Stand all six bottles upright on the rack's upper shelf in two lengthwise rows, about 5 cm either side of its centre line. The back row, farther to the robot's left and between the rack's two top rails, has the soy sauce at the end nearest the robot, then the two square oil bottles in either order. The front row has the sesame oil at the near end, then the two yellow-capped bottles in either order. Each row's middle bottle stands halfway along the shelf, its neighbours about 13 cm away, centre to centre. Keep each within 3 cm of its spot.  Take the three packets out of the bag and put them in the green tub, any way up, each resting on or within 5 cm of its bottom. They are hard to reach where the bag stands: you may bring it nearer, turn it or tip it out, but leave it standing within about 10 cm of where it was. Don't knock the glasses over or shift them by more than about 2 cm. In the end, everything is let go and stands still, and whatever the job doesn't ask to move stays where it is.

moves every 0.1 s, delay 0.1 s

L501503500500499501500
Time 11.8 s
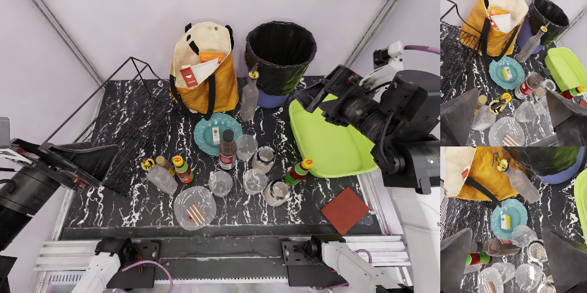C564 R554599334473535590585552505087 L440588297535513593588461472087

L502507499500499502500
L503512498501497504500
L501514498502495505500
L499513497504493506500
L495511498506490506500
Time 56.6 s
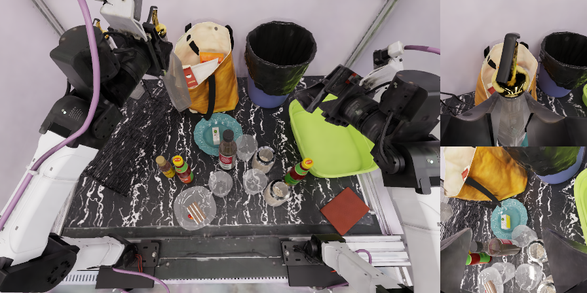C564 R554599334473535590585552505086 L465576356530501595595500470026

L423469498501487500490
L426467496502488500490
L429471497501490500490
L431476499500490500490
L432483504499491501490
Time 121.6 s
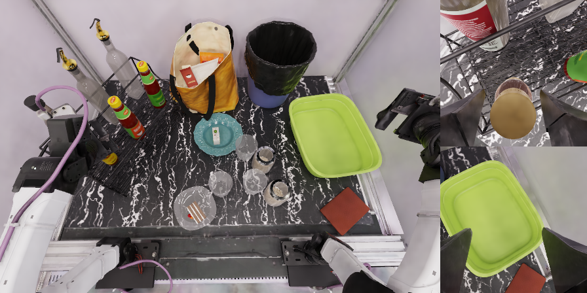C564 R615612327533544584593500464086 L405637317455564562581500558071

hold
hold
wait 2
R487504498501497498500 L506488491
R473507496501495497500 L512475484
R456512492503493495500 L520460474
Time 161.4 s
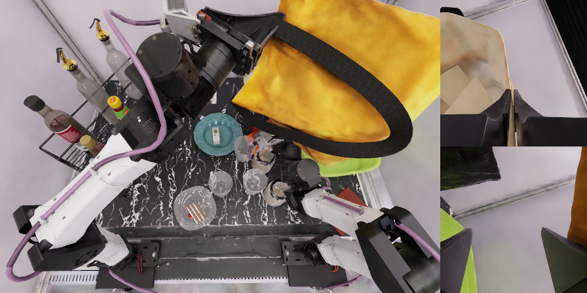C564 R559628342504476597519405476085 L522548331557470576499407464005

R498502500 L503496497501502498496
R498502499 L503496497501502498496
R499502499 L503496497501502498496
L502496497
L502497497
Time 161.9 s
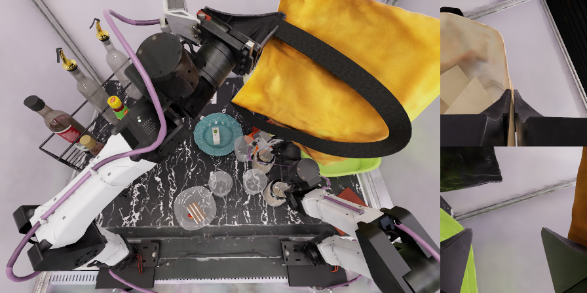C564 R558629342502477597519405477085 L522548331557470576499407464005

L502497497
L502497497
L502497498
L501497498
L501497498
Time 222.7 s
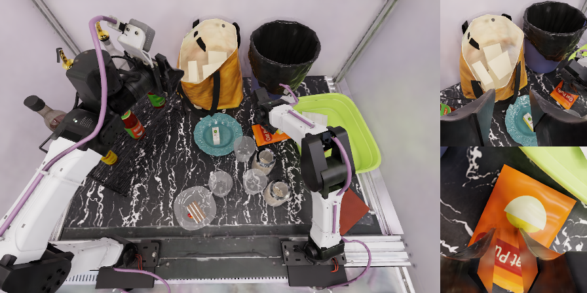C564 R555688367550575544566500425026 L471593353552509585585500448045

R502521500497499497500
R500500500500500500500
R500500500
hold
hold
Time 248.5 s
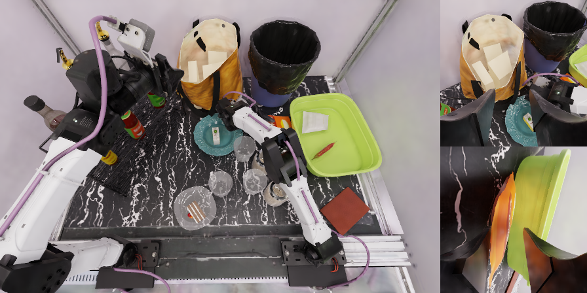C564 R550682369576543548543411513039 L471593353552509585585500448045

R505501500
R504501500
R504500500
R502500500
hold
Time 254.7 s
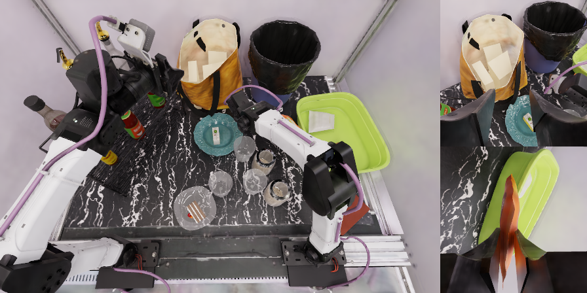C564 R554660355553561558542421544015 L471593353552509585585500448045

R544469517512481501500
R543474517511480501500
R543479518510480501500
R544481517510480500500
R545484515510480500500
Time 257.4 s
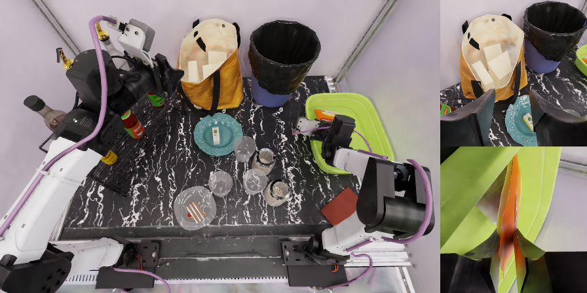C564 R607676362516554583517416551014 L471593353552509585585500448045

R495499503501497502500
R497499502
R497499502
R498499502
R498499502
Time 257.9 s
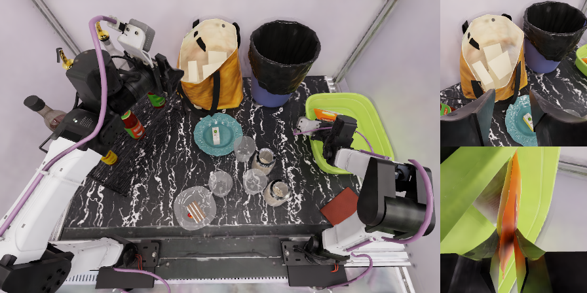C564 R607676362515553583518416551014 L471593353552509585585500448045

R498499501
R498499501
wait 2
R501496501
R504493501
R510492501
R517490501
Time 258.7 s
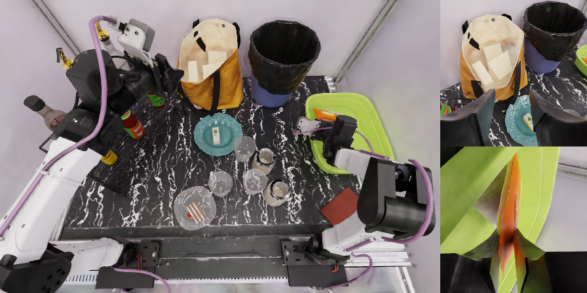C564 R606676362513553584518416551014 L471593353552509585585500448045

R524492500
R529495500
R529499500500503497500
R529503500500504495500
R524503499500505495500
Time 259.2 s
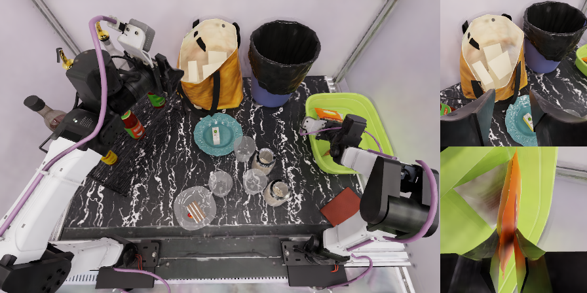C564 R610676363507553584519416551014 L471593353552509585585500448045

R522502498500506495500
R520500497496506496516
R520497498493507497516
R521497498487506500528
R522491500484506500516
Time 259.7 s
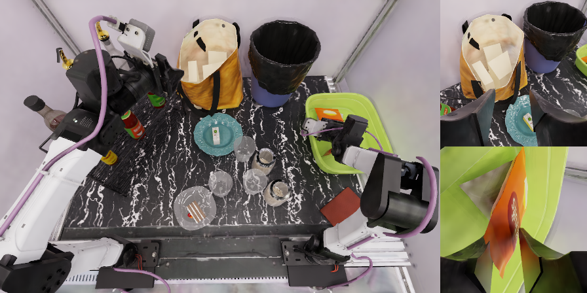C564 R611679363505557582520419555031 L471593353552509585585500448045

R522493498480505502524
R520497494477505503514
R517504487474504504512
R515509481471503505500
R513510476471502505500
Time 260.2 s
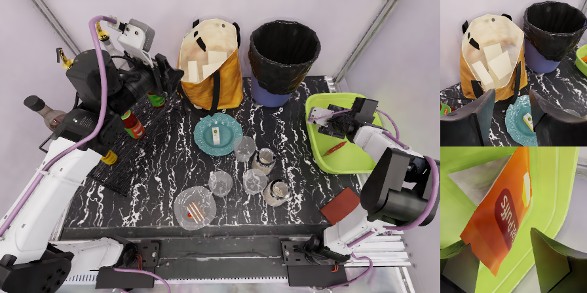C564 R614677365502574567527435571058 L471593353552509585585500448045

R512508473472502505500
R511504470474501504500
R510500469476501503500
R509495470479500502500
R508493470482500501500
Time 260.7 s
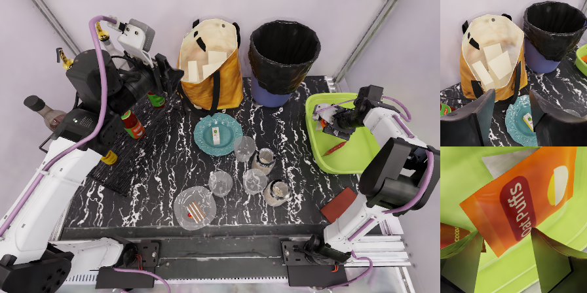C564 R615680359494591542533462587059 L471593353552509585585500448045

R507491471485500500500
R507489473488500499500
R508491481492499498500
R510491488495499496500
R512491494498499495500
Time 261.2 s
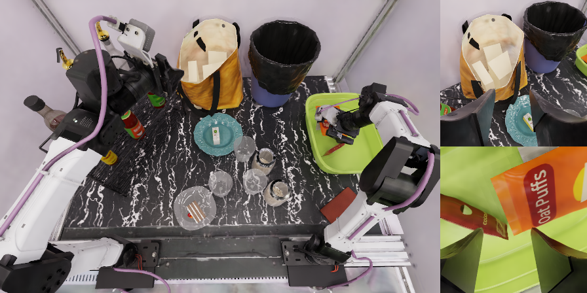C564 R614679350488596527534479591059 L471593353552509585585500448045

R513491498499499495500
R514491500500499494500
R515491501501500494500
R514493500501500494500
R511496499500500495500
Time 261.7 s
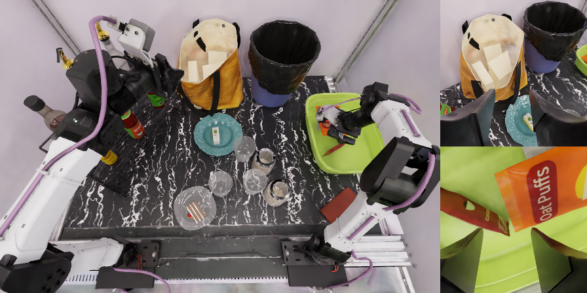C564 R614678350489596526533479592059 L471593353552509585585500448045

R508496500500500496500
R504496501
R501497501
hold
hold
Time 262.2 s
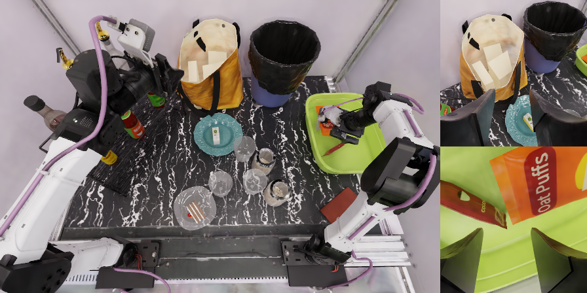C564 R617677349493596525533478592059 L471593353552509585585500448045

hold
hold
R496500504499496503511
R494500507497493505511
R490501511496488508508
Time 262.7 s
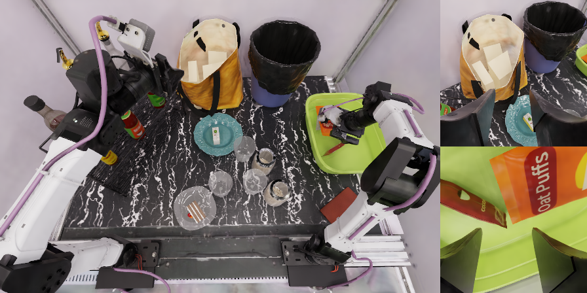C564 R617676350493596525532478592065 L471593353552509585585500448045

R484508512494485512500
R477515507492482515500
R473516505491481517500
R469514503492481518500
R466512502492481519500
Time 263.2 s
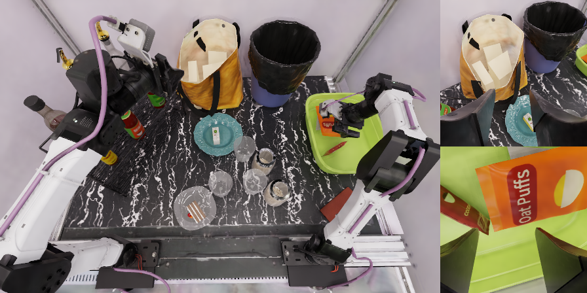C564 R616676357481596520518483597069 L471593353552509585585500448045

R461511501493482519500
R457511500493483518500
R454512497494487515500
R454512496495490512500
R458511495496495509500
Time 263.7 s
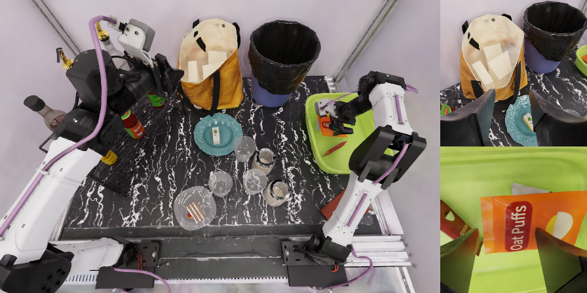C564 R607678360466593511502489599069 L471593353552509585585500448045

R463512493496498507500
R469508494498499506500
R473499497501501504500
R475492497502500504500
R474489496502499504500
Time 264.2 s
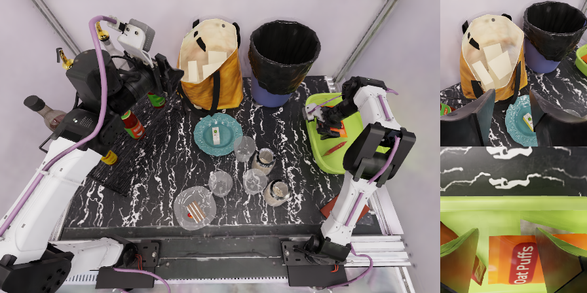C564 R597684357462592504497495600069 L471593353552509585585500448045

R473488496502498504500
R473490493502498504500
R472492492501498504500
R473492492501497504500
R473491493501497504500
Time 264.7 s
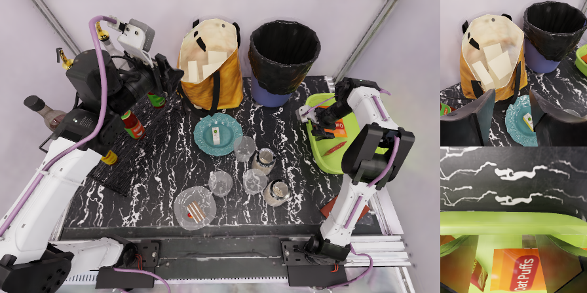C564 R591683356462592504493493600069 L471593353552509585585500448045

R471493492501496504500
R469494490500496504500
R468495490500495504500
R474495491500497504500
R480496493499498504500
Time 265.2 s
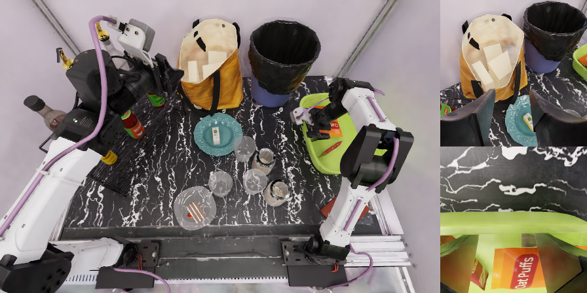C564 R585682354462592503489492599069 L471593353552509585585500448045

R485496494499499504500
R487496494499500504500
R487496494499500504500
R487496494499500504500
R487496494499500504500
R489496495499500504500
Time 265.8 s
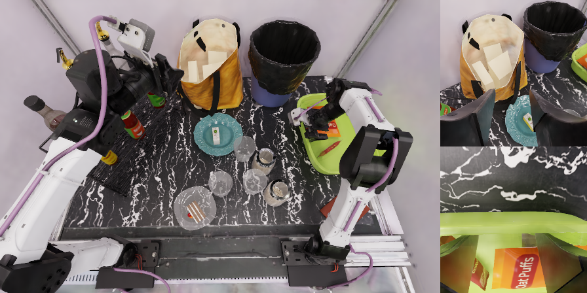C564 R583682354462592503488492599069 L471593353552509585585500448045

R492497497499500503500
R496498498
R499500498
R500500498
hold
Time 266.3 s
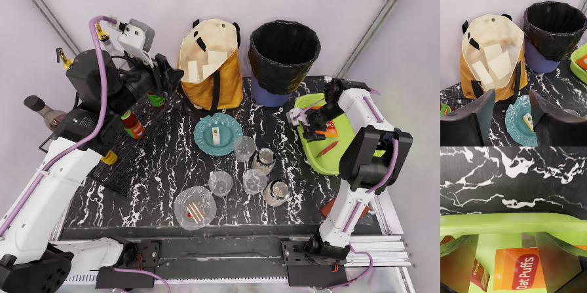C564 R580681353459591502487492599069 L471593353552509585585500448045

hold
hold
hold
hold
R502500501
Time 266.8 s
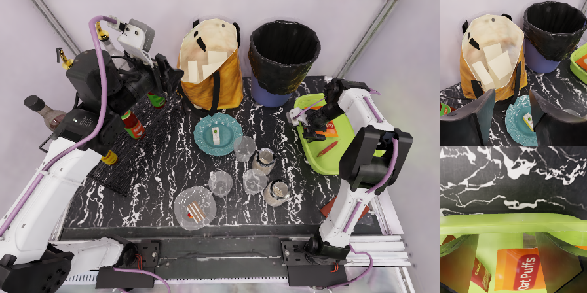C564 R580681352458591502488493599069 L471593353552509585585500448045

R502500501
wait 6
R499500500
R497500499
R494500499
R491500497501499500500
R489500496
R487500495
R488501496
R488502497501498500500
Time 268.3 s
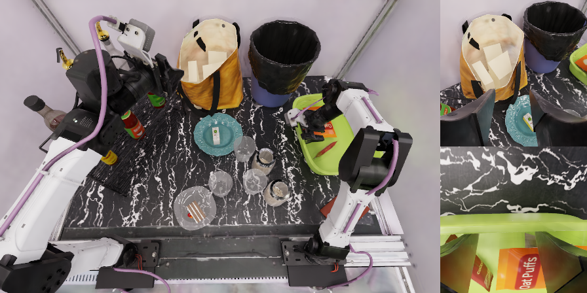C564 R578680351459591501487493599069 L471593353552509585585500448045

R491502499
R494502500
R496502500
R497503500
R497502500
R497502500
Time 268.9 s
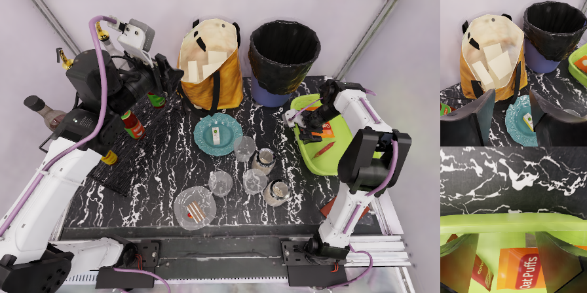C564 R576680350459591501487493599069 L471593353552509585585500448045

R497501501
R498500501
hold
hold
hold
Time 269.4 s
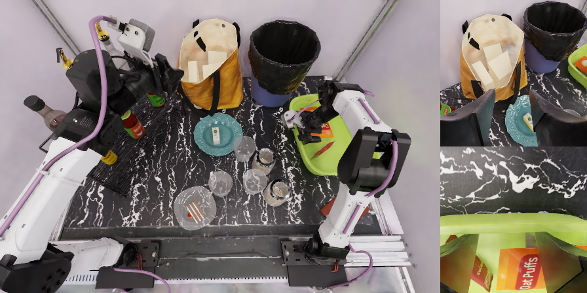C564 R575681350459591501486493599069 L471593353552509585585500448045

hold
R502500500
R505500500
R512496500
R519492500
R528484499501501500500
R536477498
R542467497508505496500
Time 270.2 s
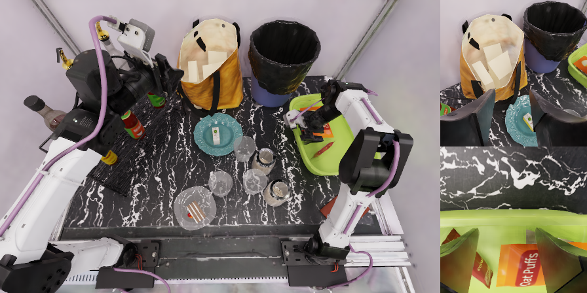C564 R578679350458591501485492599069 L471593353552509585585500448045

R542459494513506494500
R540453489518507491500
R540447490522508489500
R545452490524509488500
R549459491523510487500
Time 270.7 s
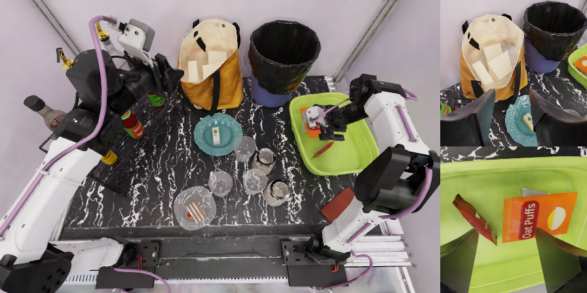C564 R589662346463590521493475597069 L471593353552509585585500448045

R549469492521509487500
R547474494519508488500
R540480496515507489500
R535484498512506490500
R526491502508504492500
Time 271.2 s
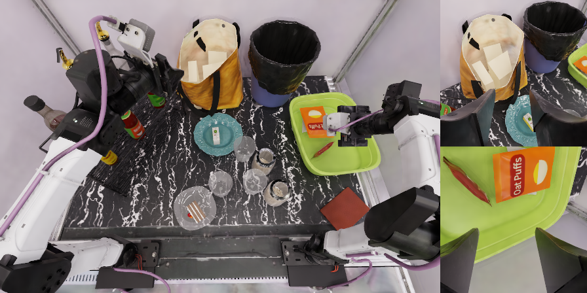C564 R602650341474586545499453588069 L471593353552509585585500448045

R520496504505503494500
R517500505503503495500
R516501504502503496500
R516501503501503496500
R515500503501503496500
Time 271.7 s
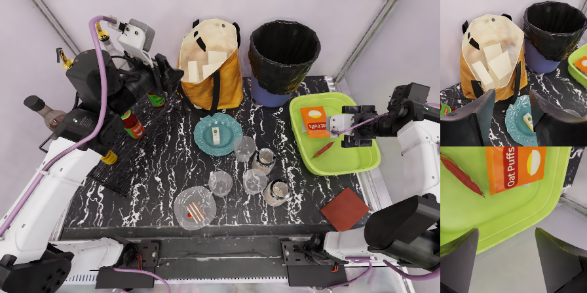C564 R604648341477584549498449586069 L471593353552509585585500448045

R514500502501502496500
R510501502500502497500
R506501502
R503502501
R501502501
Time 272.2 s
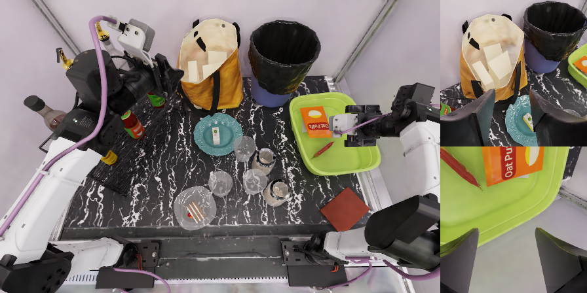C564 R607648341481584551498448585069 L471593353552509585585500448045

R500502501
R500502501
R500502501
R500501501
hold
hold
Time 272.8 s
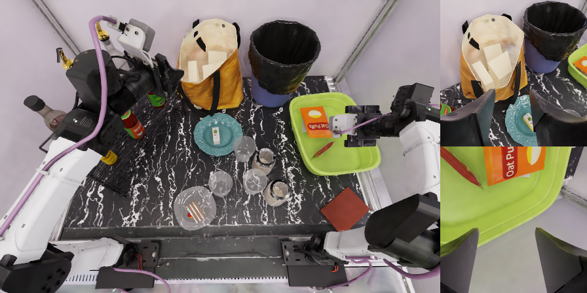C564 R607649341481584550498449586069 L471593353552509585585500448045

R500498501
R499498501
R499498501
hold
hold
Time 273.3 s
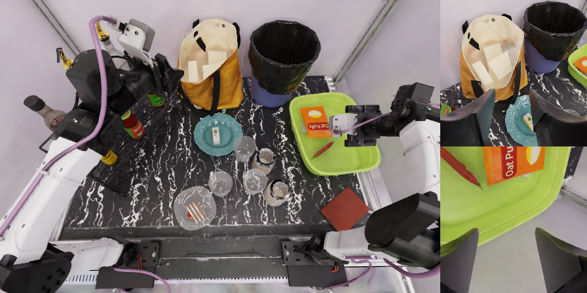C564 R608648342481584551498448586069 L471593353552509585585500448045

hold
hold
hold
hold
hold
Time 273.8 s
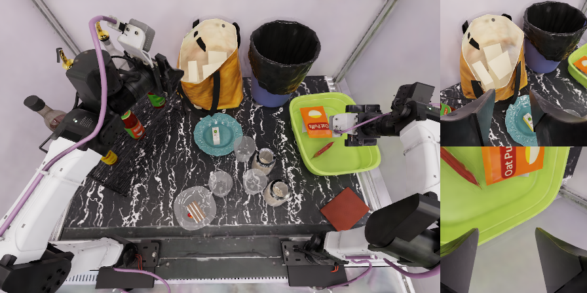C564 R608648342481584551498448585069 L471593353552509585585500448045

hold
hold
hold
hold
hold
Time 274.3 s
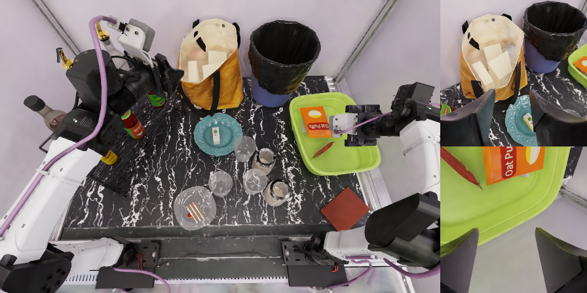C564 R608648342481584551498448586069 L471593353552509585585500448045

hold
hold
hold
hold
hold
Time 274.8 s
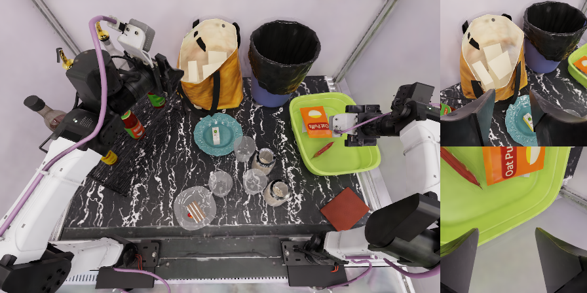C564 R608648342481584550498448586069 L471593353552509585585500448045

done
